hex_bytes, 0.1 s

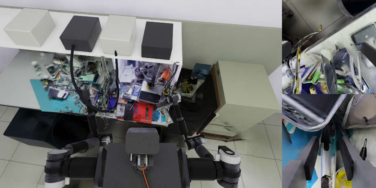R 174 1225 630, -10 96 27, 94 1 34, 23. L -411 1168 553, 0 100 -2, -74 1 67, 82. Camera 1244, 0 84 53, 100 0 0

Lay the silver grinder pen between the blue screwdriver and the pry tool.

7F8806815800800800BC3800800800800800800007
